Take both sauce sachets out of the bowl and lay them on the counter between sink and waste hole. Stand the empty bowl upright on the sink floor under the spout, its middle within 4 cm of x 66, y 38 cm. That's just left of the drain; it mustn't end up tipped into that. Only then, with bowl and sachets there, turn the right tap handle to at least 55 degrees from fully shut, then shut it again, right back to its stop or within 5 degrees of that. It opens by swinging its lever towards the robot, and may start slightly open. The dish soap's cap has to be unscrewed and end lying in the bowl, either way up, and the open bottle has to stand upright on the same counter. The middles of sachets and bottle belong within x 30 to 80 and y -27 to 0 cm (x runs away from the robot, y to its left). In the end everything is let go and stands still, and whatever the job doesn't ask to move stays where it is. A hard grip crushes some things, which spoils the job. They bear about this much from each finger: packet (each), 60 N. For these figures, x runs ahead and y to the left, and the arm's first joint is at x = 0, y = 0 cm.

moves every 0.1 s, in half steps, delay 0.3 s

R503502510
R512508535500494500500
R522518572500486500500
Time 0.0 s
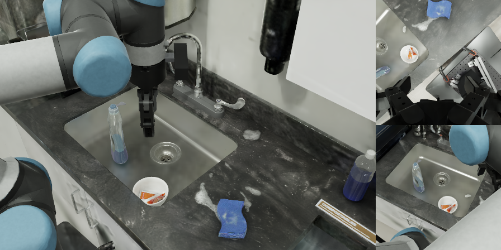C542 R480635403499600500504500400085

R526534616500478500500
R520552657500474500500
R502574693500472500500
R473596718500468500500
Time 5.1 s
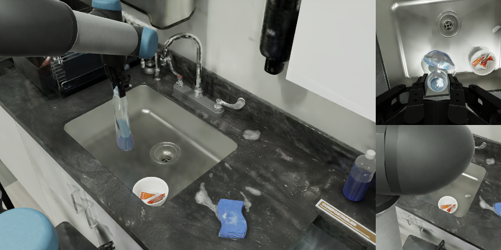C542 R447682495500600499562500422031

R580438455
R572444460
R551458472
R534468482
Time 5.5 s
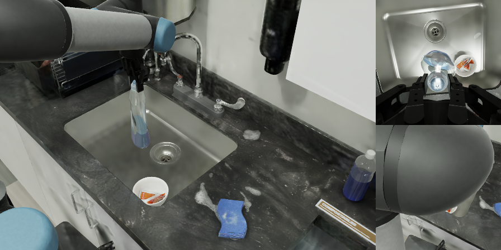C542 R463671486499600499562500422031

R515482492
R508488497
R502492500
R500492500
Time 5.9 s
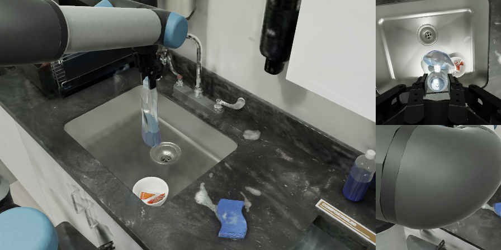C542 R472665481499600499562500422031

R500492500
R502496500
R502498502
R500498502
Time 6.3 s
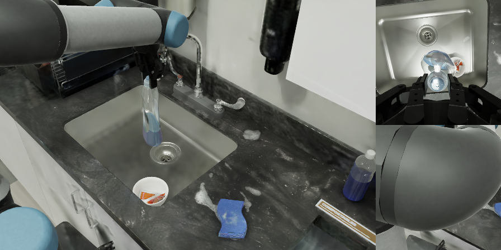C542 R472664481500600499562500422031

hold
hold
hold
R519502492500506500490
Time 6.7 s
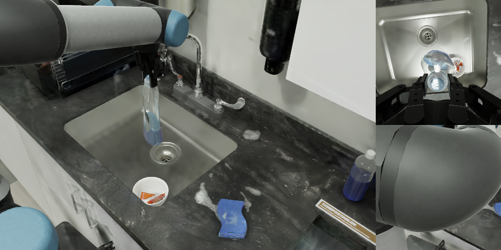C542 R472663481500600500562500422031

R569506471500526500490
R636510437500554500490
R689514402500576500490
R714516369500590500490
R711518349500592500490
R687518344500586500490
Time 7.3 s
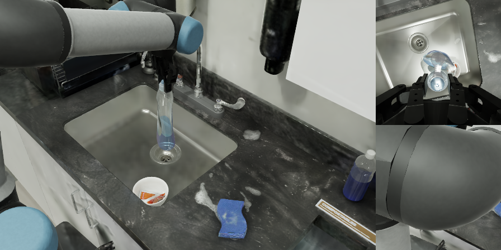C542 R488664474500600500544500410031

R642516362500570500490
R588512402500548500490
R538508456500522500490
R509506489
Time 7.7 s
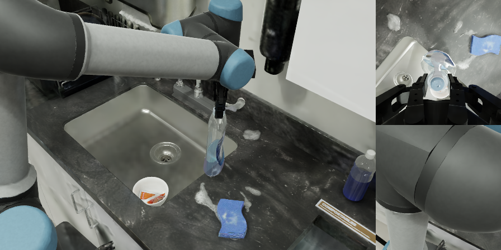C542 R525667448500600500490500400031

hold
hold
hold
hold
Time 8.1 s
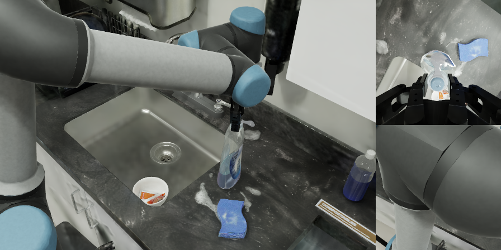C542 R533668439500600500475500403031

hold
hold
R500506500
R500510500
R500512500
R500510500
R500508500
R500506500
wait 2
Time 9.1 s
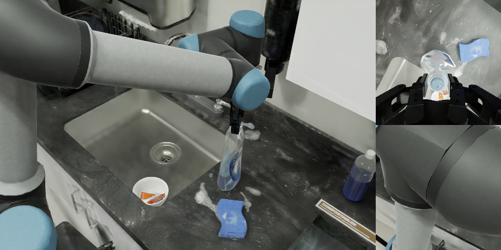C542 R533670439500600500475500403031

hold
hold
R500500498500500500527
R500500498500500500527
R500500500500500500527
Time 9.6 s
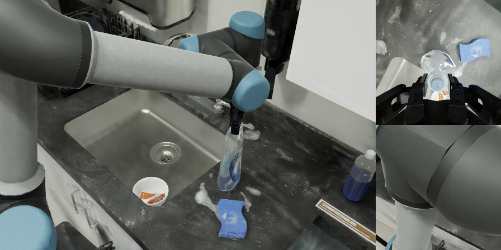C542 R533670439500600500475500403031

R500500500500500500519
R500486500500500500507
R500472500
R491440507
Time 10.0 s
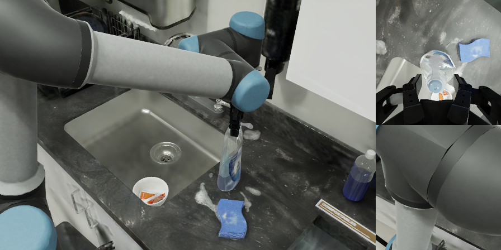C542 R533670439500600500475500403054

R483418514
R459416534
R443430548
R446454544500500500474
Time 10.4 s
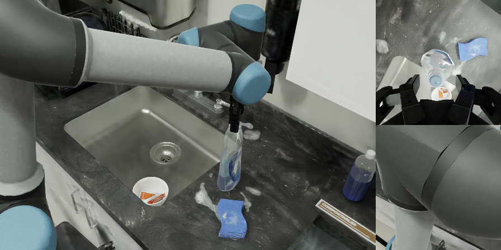C542 R532664439500600500475500403058

R465466530500500500474
R485484514500500500476
R493490507500500500492
R498494500
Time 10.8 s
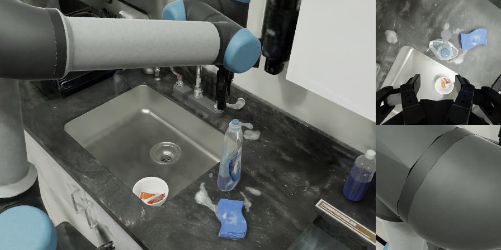C542 R523653447499600500475500403040

R498494500
R498496502
R498496502
hold
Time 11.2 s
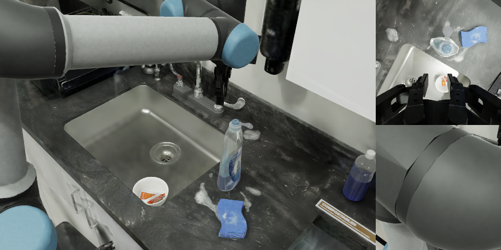C542 R522652447499600500475499403032

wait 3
R498514504500496498500
R490554519496490498500
R476612537492482499500
R457670549488472501500
R433714547486464501500
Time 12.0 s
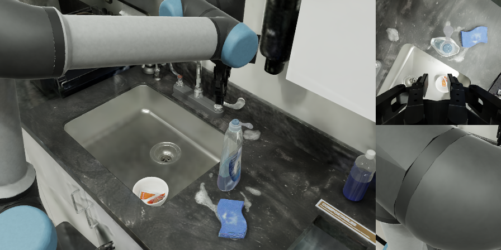C542 R522653448500600499476500403032

R406738540482460502500
R382746522480458500500
R365738502480456498500
R357720479482456498500
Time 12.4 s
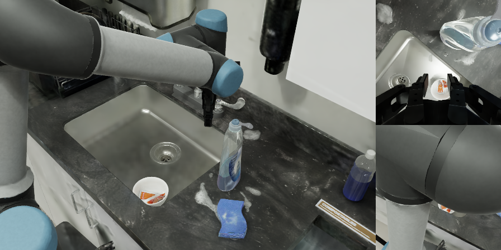C542 R511689457501600491497491400032

R361690460482460500500
R378652450484466500500
R405612454488472499500
R440568466494482499500
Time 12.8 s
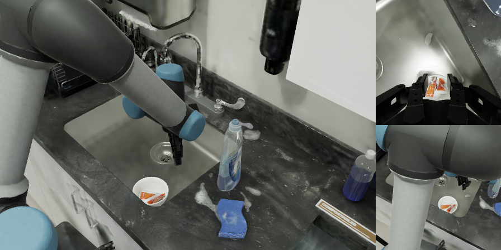C542 R489725457506598482521481404032

R472530483496492500500
R491510493
R498504496
R498504496
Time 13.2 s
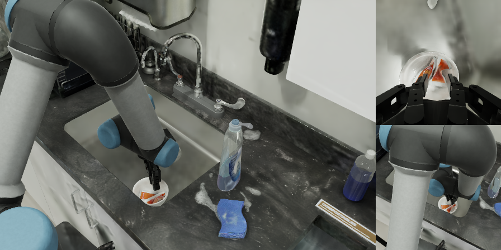C542 R473744450510597477535475410032

R498504496
R500504496
R500502496
hold
hold
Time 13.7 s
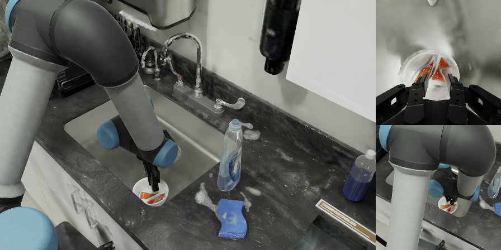C542 R473744449510597476536474410032

hold
hold
R502510498500502500500
R502518496500506500500
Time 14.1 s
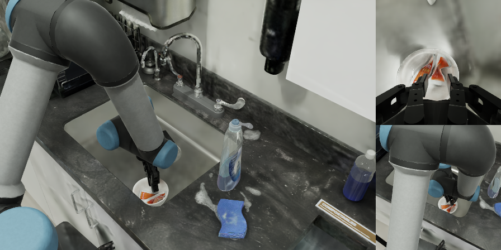C542 R473744449510597476536474410032

R503528494500506500500
R503528494
R503530492
R503530492
R503528492
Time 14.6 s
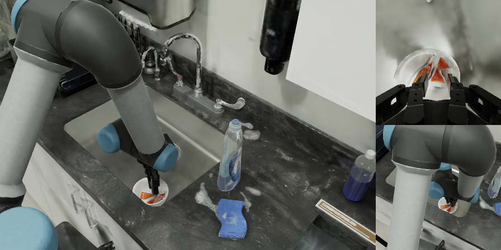C542 R473748448509596475534474410032

R503524494
R504518496
R502514496
R502510498
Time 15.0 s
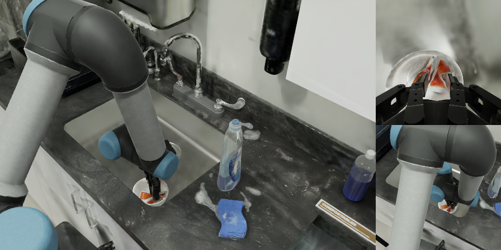C542 R473753447509597476533474409032

R502506500
hold
hold
R502500500500502500468
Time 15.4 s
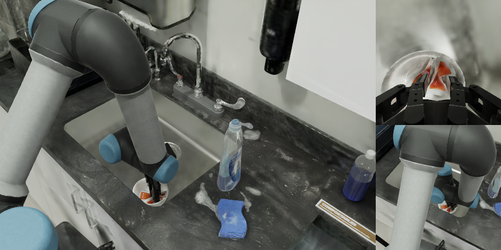C542 R474755446509597475533474409032

R502502500500502500468
R500502500500502500470
R500500500500500500484
R500500500500500500483
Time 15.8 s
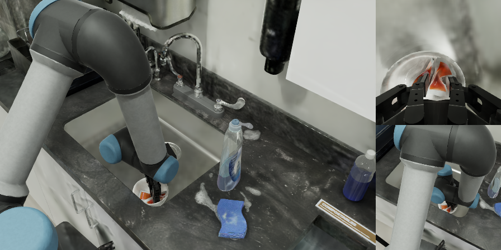C542 R474755446509597475533474409023

R500500500500500500483
R500488502
R498476504
R498444504
R498420504
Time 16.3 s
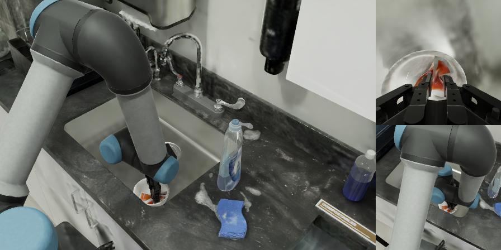C542 R474755446509596475533474409017

R511404475
R523406447
R532410422
R534412422
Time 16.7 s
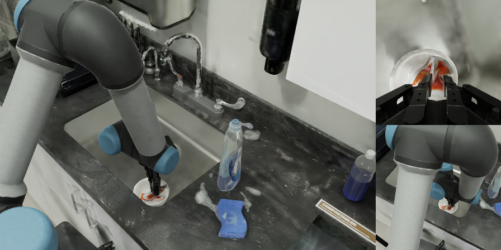C542 R474745446509596475533474409017

R534414418
R536414418
R532422424
R529428433
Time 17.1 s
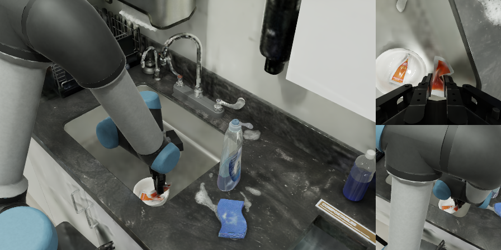C542 R480727432509597475533474409017

R519450452
R515466466
R506486485
R501492492
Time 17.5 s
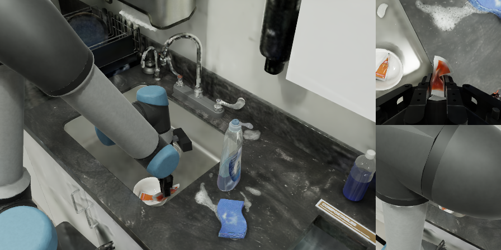C542 R485715420509597475533474409017

hold
hold
hold
hold
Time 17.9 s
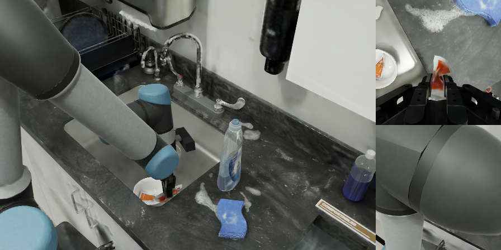C542 R487712417509597475533474409017

R505502493502502502490
R523506473506508503490
R545512449511516507490
R563516425517524508490
R571518408521528508490
R570518398524530503490
R564514397524530501490
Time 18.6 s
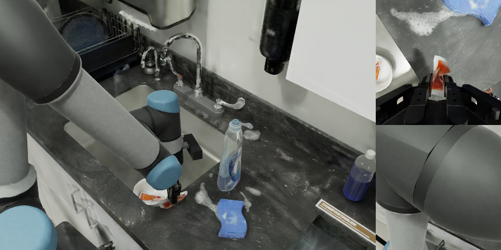C542 R492714411504598479527479406017

R554510406522528500490
R542506423518522498490
R525504451510512497490
R512502477504506498490
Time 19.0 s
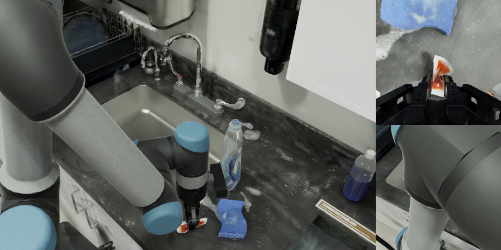C542 R504717393499600494509494401017

R504500496
hold
hold
hold
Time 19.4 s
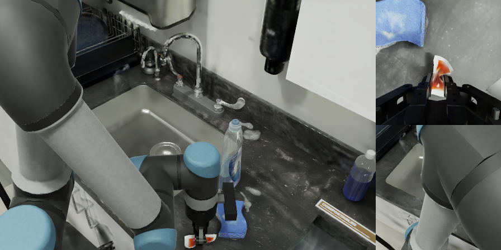C542 R508717384500600500501500400017

R500506500
R500512500
R500514500
R500510500
R500508500
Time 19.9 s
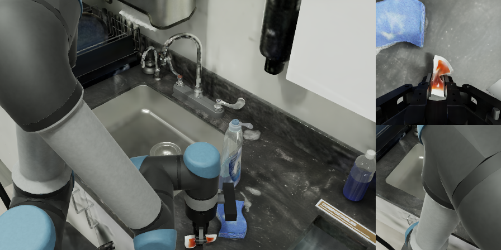C542 R508718384500600500501500400017

R500506500
R500504500500500500517
R498500500500500500517
R498500500500500500517
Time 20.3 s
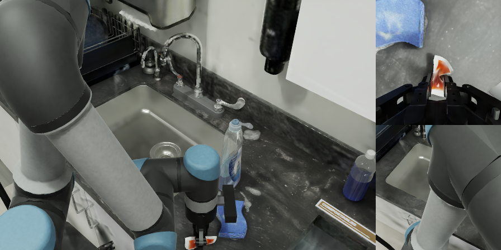C542 R508719384500600500501500400017

R500500500500500500509
R500488500
R500474500
R492442515500500500494
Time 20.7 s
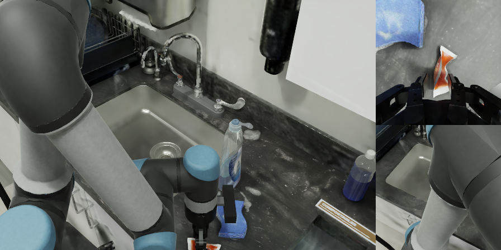C542 R508720384500600500501500400034

R485420530500500500494
R468410562502500500495
R458416581
R453426587
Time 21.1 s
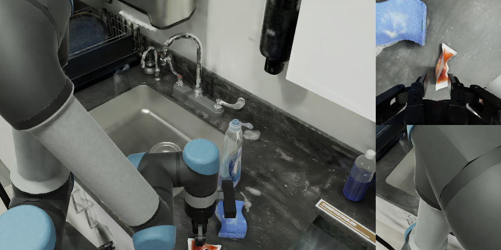C542 R507713386500600500501500400031

R456430581
R468450560
R478466542
R492486517
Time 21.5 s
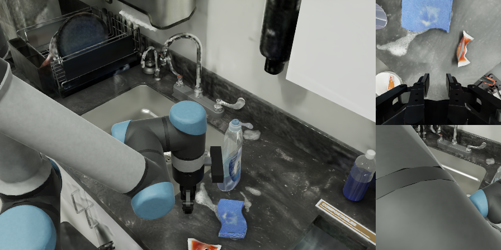C542 R500699399499600500501500400028

R497492508
hold
hold
hold
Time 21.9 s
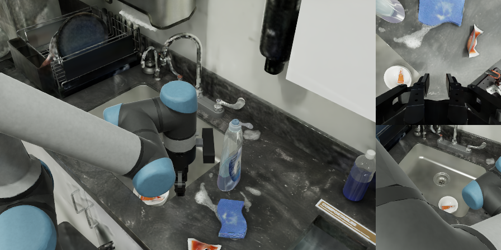C542 R496693406500600500501500400028

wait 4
R503506506498500498500
R504522524496502496500
R507546550493504493500
R504572578491506487500
R494594599490508483500
R478614613492508479500
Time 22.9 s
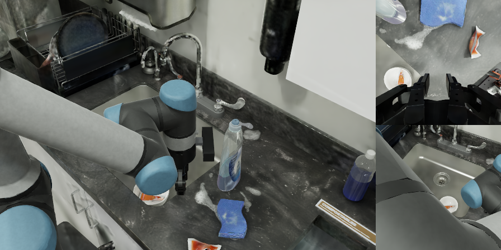C542 R496695409501600499500499400028

R456628619494510477500
R436636615497510474500
R418636605501510474500
R410626586505508475500
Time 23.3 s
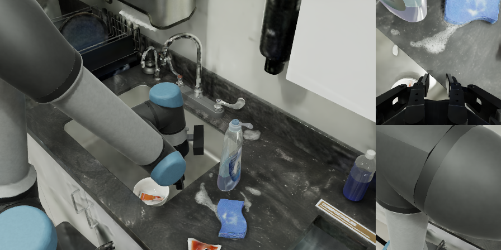C542 R493716430514599493494493400028

R412608563506508479500
R426584540506506483500
R452554521505504489500
R479526506
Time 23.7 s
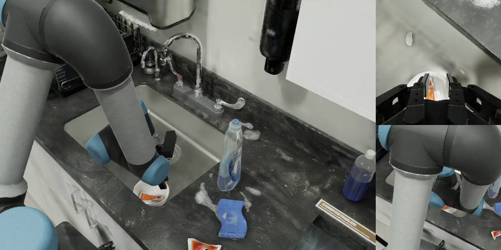C542 R480736446528596493488496401028

R496508500
hold
hold
hold
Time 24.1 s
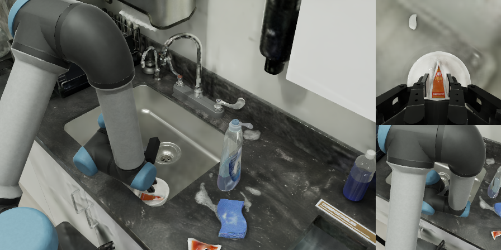C542 R472745450534594495486500401028

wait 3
R504508500
R506516499
R510524499500502500500
R512526499
R512528499
R512528499
